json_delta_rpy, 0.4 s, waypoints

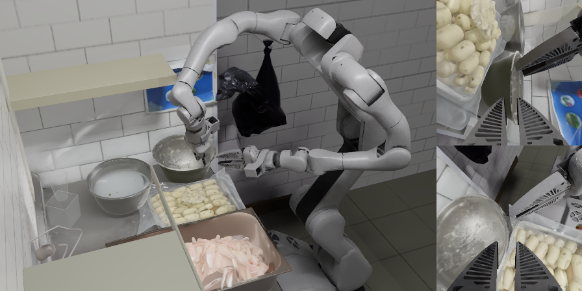R 411 -115 168, -20 -35 -92, -40 88 -25, 35. L 329 -130 143, 68 -67 -28, 20 -20 96, 24. Camera 897 1425 1345, -28 -78 -56, -94 34 0

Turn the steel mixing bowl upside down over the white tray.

{"right": {"position": {"x": -13.6, "y": -17.8, "z": -47.5}}, "left": {"position": {"x": 23.7, "y": -23.5, "z": -9.5}, "rotation": {"roll": 0.0, "pitch": 0.0, "yaw": -0.1}}}
